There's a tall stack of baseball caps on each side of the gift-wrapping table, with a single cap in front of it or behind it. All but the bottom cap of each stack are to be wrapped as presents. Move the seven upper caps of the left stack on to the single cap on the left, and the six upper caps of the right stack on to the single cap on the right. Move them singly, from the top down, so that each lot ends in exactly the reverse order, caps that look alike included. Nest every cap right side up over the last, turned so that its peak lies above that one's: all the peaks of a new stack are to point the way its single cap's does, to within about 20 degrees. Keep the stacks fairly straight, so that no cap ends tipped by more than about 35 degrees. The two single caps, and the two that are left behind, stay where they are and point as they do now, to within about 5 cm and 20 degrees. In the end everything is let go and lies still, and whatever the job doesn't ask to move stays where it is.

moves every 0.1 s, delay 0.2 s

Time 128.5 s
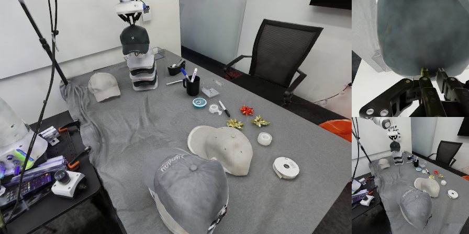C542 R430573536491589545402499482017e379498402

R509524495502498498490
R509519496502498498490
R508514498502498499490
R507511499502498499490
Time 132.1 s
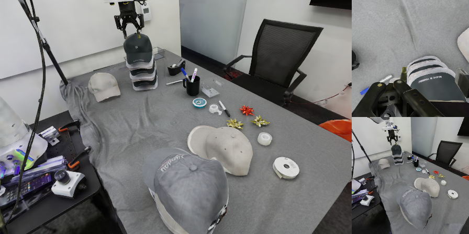C542 R442576472503596473403509523070e373488393

R505520406470518481500
R505519407471516478500
R505519407471514476500
R504517408472513475500
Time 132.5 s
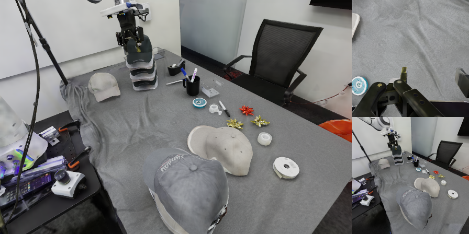C542 R445585447509583446410531532070e372488393

R504516408473511473500
R506515410474509471500
R507515411475506470460
R508516412475504469460
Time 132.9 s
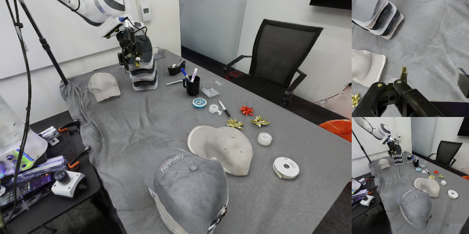C542 R447593422518563425423557530070e372488393

R510517415477500468463
R512517417478497467473
R515518419481493466482
R517519421483491466492
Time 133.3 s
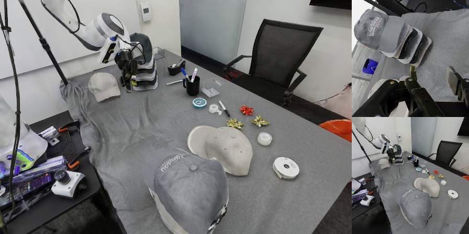C542 R450600396529537412443581515037e373490395

R521520423486487466500
R523520425488484466500
R527520428491480467500
R530520430494477469500
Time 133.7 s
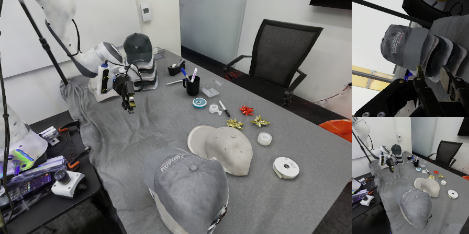C542 R455607372544509411470595495029e378496400

R534519436496477473500
R536518442498478477500
R536514455500483483500
R534511465501488488500
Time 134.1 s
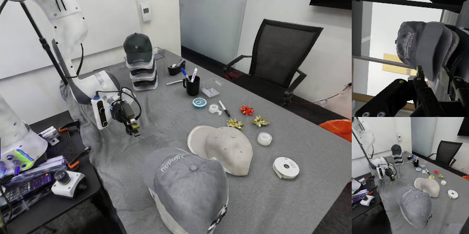C542 R463614350561489421498599485029e385506406

R531507477502492492500
R529504485503494494500
R523501493503495495500
R517499497503496496500
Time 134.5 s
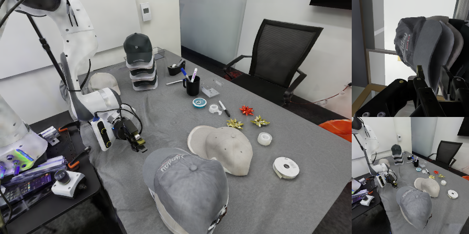C542 R469618340566483426507598484029e391515409

R513498500503497497500
R511498502503497498500
R510497501503497498500
R509497501503497498500
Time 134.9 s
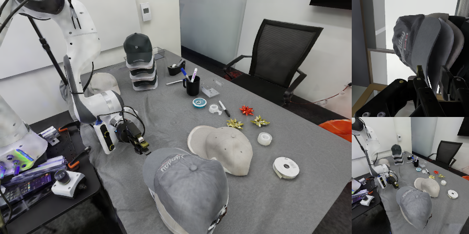C542 R471618339566483427508598484029e392516409

R508497500502498498500
R505497500
R502498500
hold
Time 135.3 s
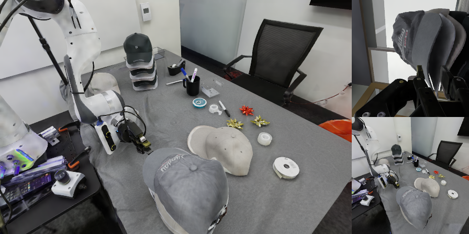C542 R473618339567483428510598486029e393516408

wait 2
R500498498501500500500
R501498496
R502496493502500499500
R503495491502500498500
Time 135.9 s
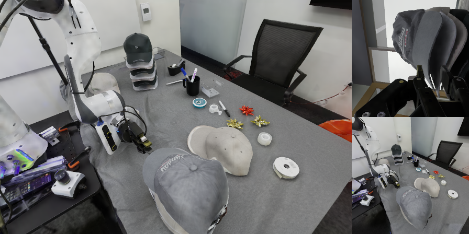C542 R474617339568483428511599487029e393516408

R504493489
R505493489
R507492489
R508491488
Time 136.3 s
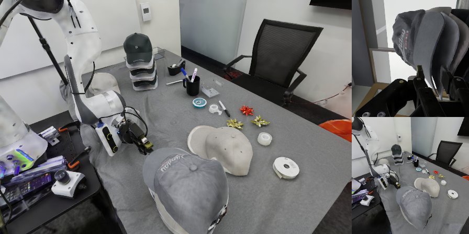C542 R476616336567482428513598488029e394516407

R509490488
R510490487
R509491489
R508492490
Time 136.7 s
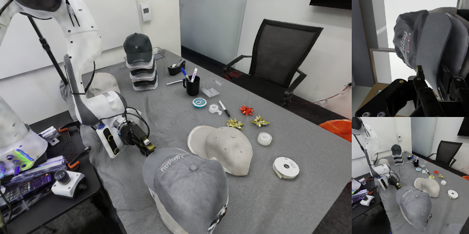C542 R479614332567482428513598488029e395515405

R505495495500500500470
R503498498500500501470
R502500501500500501473
R502500502500500500483
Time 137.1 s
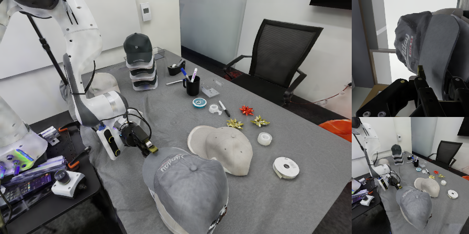C542 R480612329567483428513598488017e395514403

R499490503500500501490
R497480505500500501490
R496463505500500501490
R495449506
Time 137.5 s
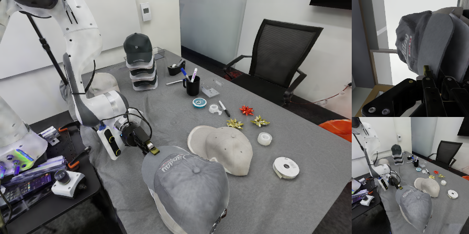C542 R481611329567482428514598489009e394511402

R495436505499500503492
R495427503499500503495
R502424508499500503500
R508423514499500503500
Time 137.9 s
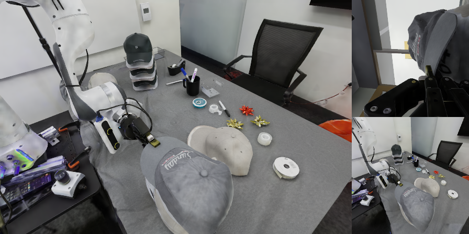C542 R483596329568482429515598489004e389501396

R520434529499499504500
R530446540499498506496
R539463551499497507496
R547476557498496508496
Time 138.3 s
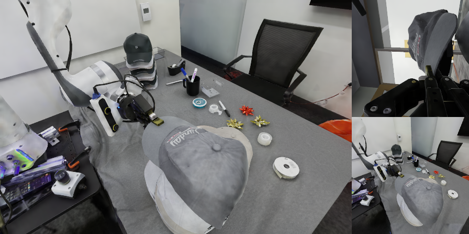C542 R489577334569484429513599491004e380488385

R551487560497495508496
R553495562497496508496
R554503561497497507496
R555510560497498507496
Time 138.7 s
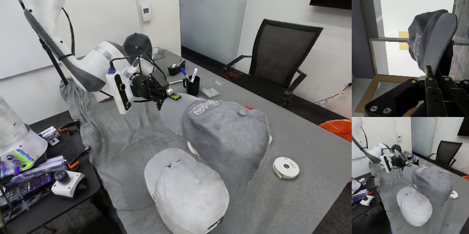C542 R503570349574490433507599493004e378486383

R554523559496497507496
R552534558496497508496
R544550552496498507496
R537562548496498507496
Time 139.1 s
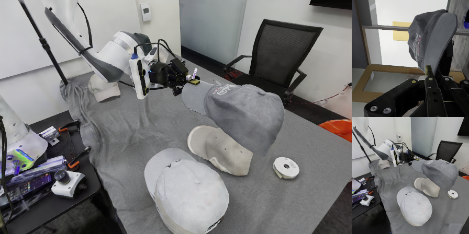C542 R517572366578494437502600493004e383492390

R527574540497499505496
R520581534497500503496
R511584527497501502496
R506585522
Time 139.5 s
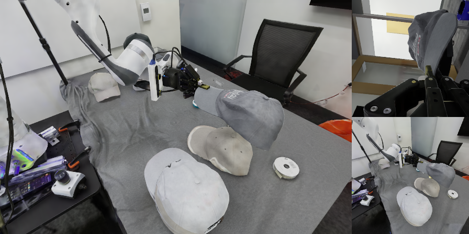C542 R525589376580498440496600491004e391504398

R501578517
R499570513
R497558511499502497496
R497548509499502497496
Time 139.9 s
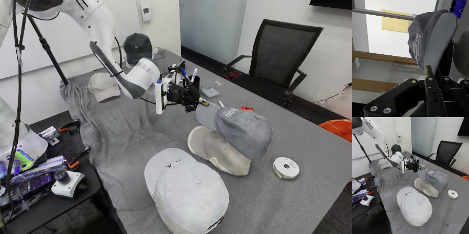C542 R525611381580500440494599491004e398518404

R496539509499502497496
R495533508499502497496
R495528507498502497496
R494525506498503498496
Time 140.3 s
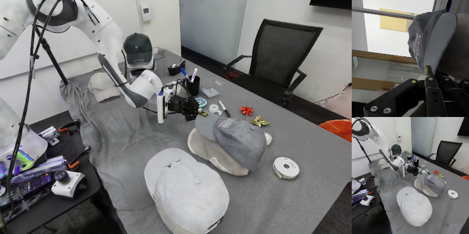C542 R525622382580500441494599491004e401527407

R494519505498503498496
R494514504499503498496
R494510504499502498496
R494508504499502498496
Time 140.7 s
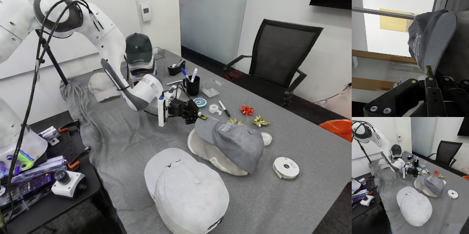C542 R525627382580499440494599491004e402531408

R493508504499502498496
R493508504498502498496
R494508503498502498496
R496506502
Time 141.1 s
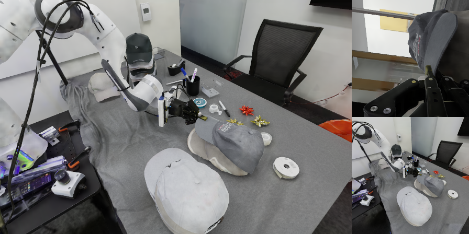C542 R525627383580498440495599491004e402533408

R498504501
hold
hold
R500497501
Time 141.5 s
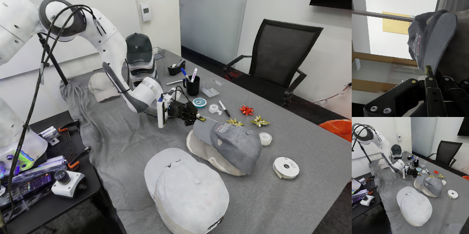C542 R524629383579497439496599490004e402535409

R500497501
R500497501
R499497500
R499497500
R499498500
R499498500
R499498500
R499498500
R499498499
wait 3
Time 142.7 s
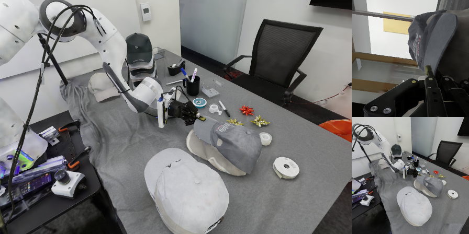C542 R524629383579496439497599489004e402535409

hold
hold
hold
hold
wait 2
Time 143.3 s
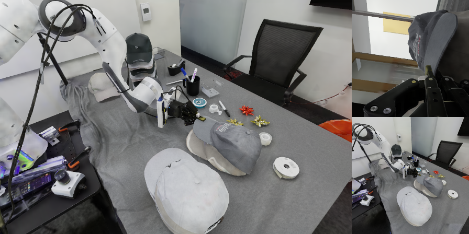C542 R524628383579496439496599489004e402534409

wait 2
R501503498
R501504496
R501506494
R502507492
R502508493501500500515
R503508495501500500516
R502513498505499505515
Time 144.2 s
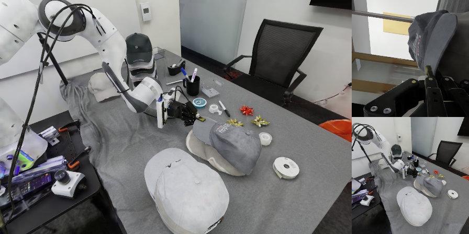C542 R523629382579496438496599489005e402534409

R501519499509499509505
R500524500512500514500
R499525500514500516500
R498523500515501517500
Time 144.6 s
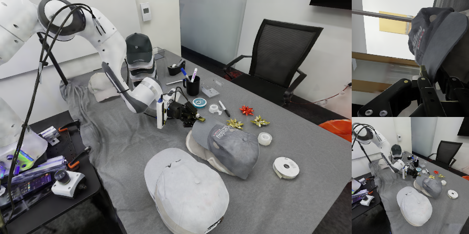C542 R523632382579503439491599493020e402533408

R496522500515501517500
R496520500513501515500
R495518500511501513500
R495517500509501510500
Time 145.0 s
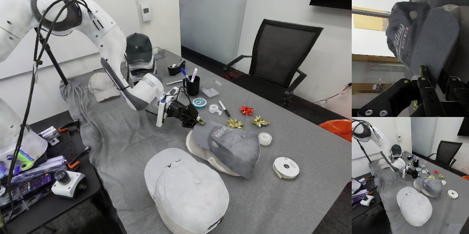C542 R523637383577522441476597505020e404528404

R496516500507501508500
R495513501505501506500
R493512503504501505500
R490511505503501504500
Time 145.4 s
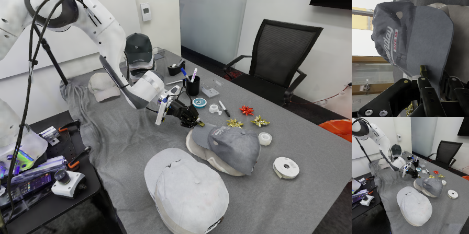C542 R522639383576530442470595510020e404525401

R487510507503501503500
R484507509502500503500
R481505511
R477501515
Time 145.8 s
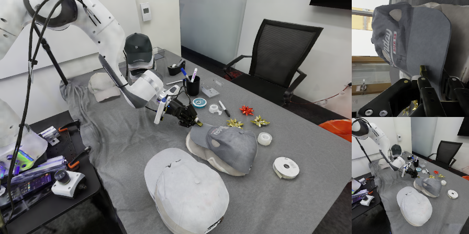C542 R520640385575533442468594511020e404524401

R474497517
R474482516505506499500
R475468514509511499500
R482448507514517498500
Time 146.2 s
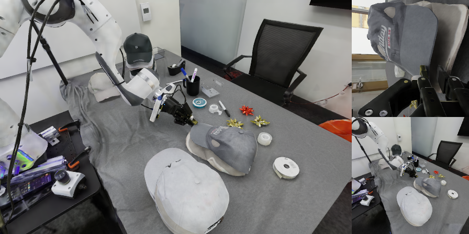C542 R513640391574535443466593513020e401520402

R489434501518521499500
R493425493521523498500
R494424488522524498500
R494426480523524497500
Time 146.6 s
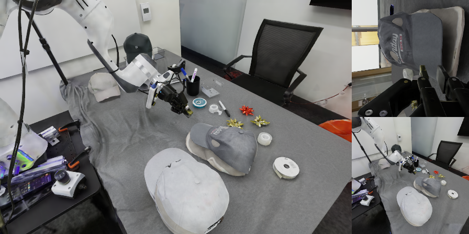C542 R510624394564543436473590534020e396509398

R493430476522524496500
R492435468522524495500
R491439463521524494500
R491446454521524493500
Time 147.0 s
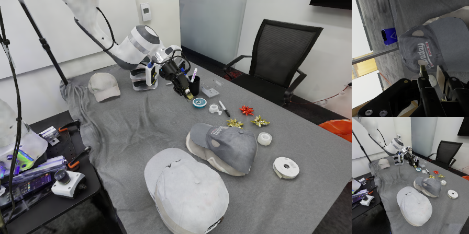C542 R510601389551556434488580559020e390496388

R491451448521524492500
R491460440521525491500
R491467434521525490500
R492477431521525488540
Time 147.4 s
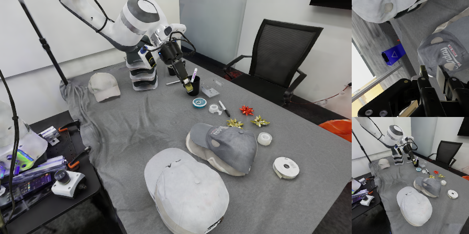C542 R508584375539567437509566575020e383487377

R493485430521525486540
R494492430521525484540
R495497430520525484537
R496501430520525483528
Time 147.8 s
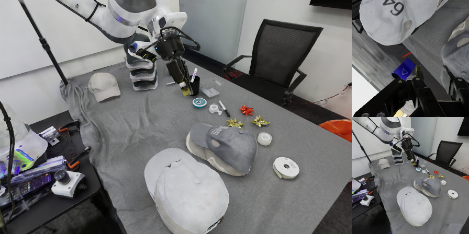C542 R506577353532575442534548581041e378482367

R497504430519526482519
R499507430518526481510
R500509430518526481500
R502515429517525481500
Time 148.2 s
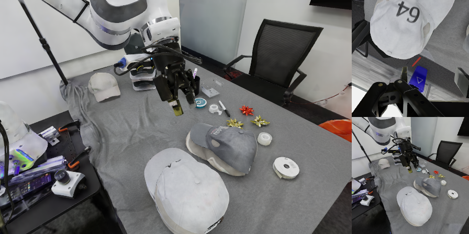C542 R505577331530580449559526576069e375480360

R505520428516524481500
R509529435511519485500
R513537442506513489500
R517540458503508494500
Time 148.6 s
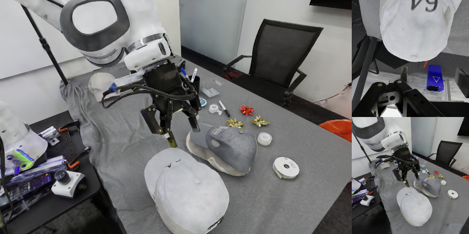C542 R503581310533583455577503564069e377480355

R519540470501505496500
R520534480500504497500
R521526484499503497500
R519516487499503497500
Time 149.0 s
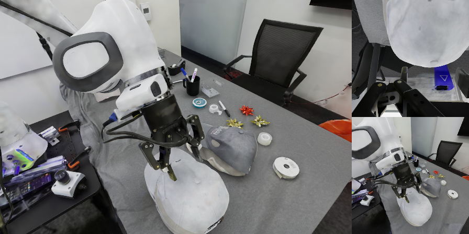C542 R504592300534584457580499560069e383483354

R517508488499502498500
R515503489499502498500
R513501490499502498500
R512501491499502498500
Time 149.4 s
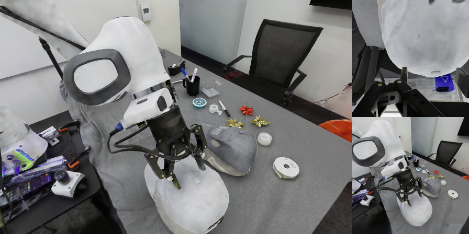C542 R506596299534583456580499559069e388486354

R511502491
R510503492
R508503495
R506503498
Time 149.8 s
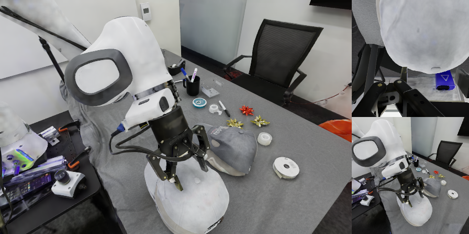C542 R508595298534583455581498559069e389487354

R503501501
hold
R499498502
R498498501
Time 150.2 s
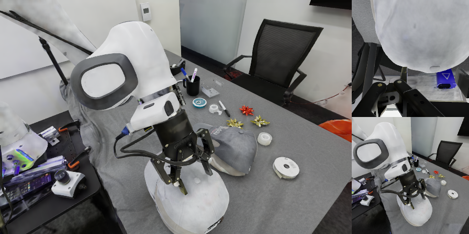C542 R509596297534582455581498558069e391488354

R497499500
R497499501
R497499501
R497499501
R497499501
R497499501
R497499501
R497499501
R497500501
R498500501
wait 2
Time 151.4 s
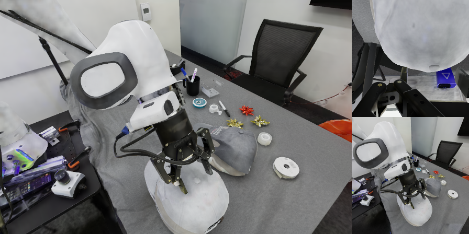C542 R509596297534582455582497558069e390488354

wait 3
R500501501
R500502502499500501500
R501503503499500502500
R501504504
R501504503499501503460
R500503501499501503460
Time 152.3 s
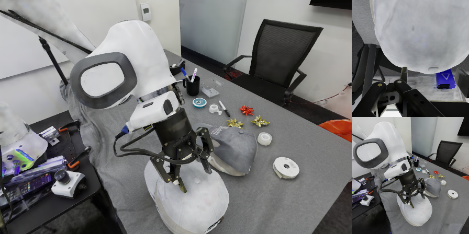C542 R509596298535583456581497558069e390487354

R500503499499501502460
R501502498499501502460
R501502498499501502460
R501502498499501502463
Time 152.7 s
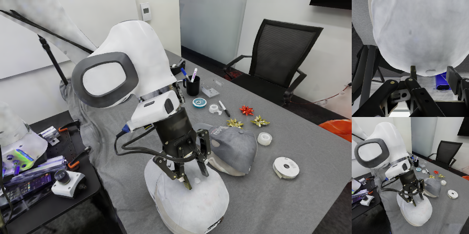C542 R509597299534583456581498558037e390488355

R501501498499501502473
R502501499499501501483
R503501499499500501484
R503501499499500500484
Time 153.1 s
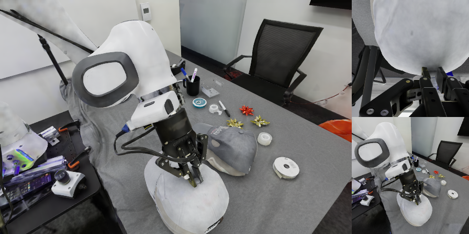C542 R508597299533583455582499557016e390488355

R503501499499500500484
R502501499
R502501499
R501500498
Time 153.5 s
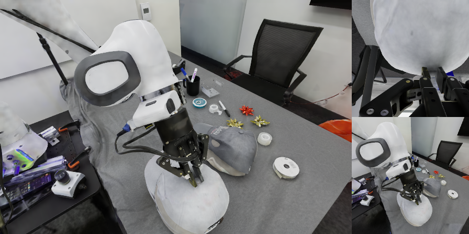C542 R509597299532583455582500557016e391488355

hold
R500488498
R500476499
R500454500
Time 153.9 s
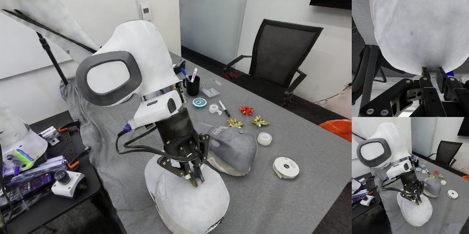C542 R509597299532583454582500557016e391488355

R499435502
R508425517501497499490
R516423531501494497490
R529440549501491496490
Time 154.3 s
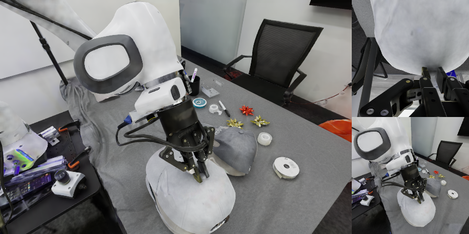C542 R512584298532582453582500557016e388486355

R538459560501489496490
R545478566501488496490
R550490566500488495490
R554497563499488495490
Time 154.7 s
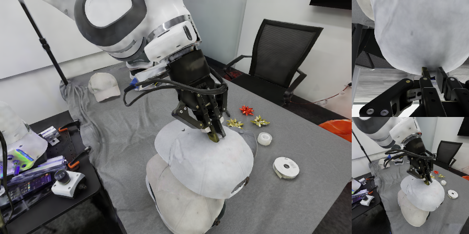C542 R523569314541581458576495565016e385484357

R558500562499488494490
R561507561499488493490
R563513560499487492490
R556527551499490493490
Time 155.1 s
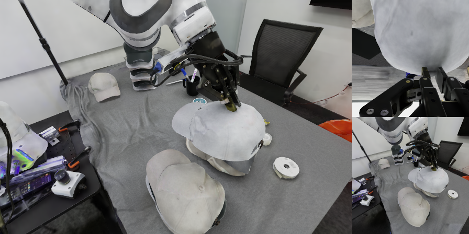C542 R537569335549579463568492573016e392489363

R549538543499492494490
R536546529500496496490
R527549519501498496490
R518545509501500496490
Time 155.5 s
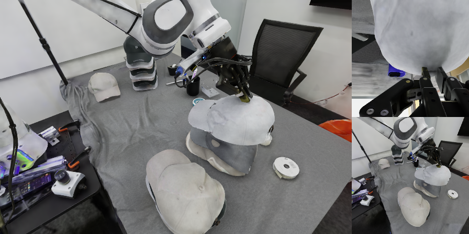C542 R549580350554577466561492579016e401498368

R512540503501500496490
R508532501501500496490
R505527501501500496490
R502521502502501496490
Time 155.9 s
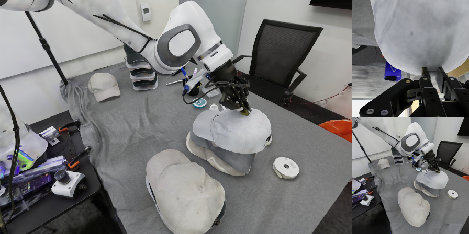C542 R552596353555577467560492580016e408507371

R500518503502501496490
R499515504502501496490
R497513504501500496490
R496511504501500497490
